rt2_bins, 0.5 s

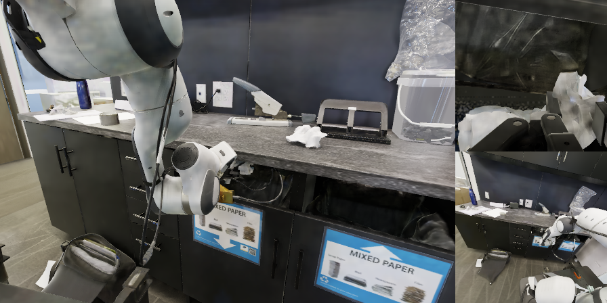R 783 -71 -133, 85 -10 -52, 7 99 -8, 27. Camera 34 -242 223, 92 21 -32, 23 -97 1

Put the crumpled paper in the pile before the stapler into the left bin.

0 126 129 128 127 129 127 103
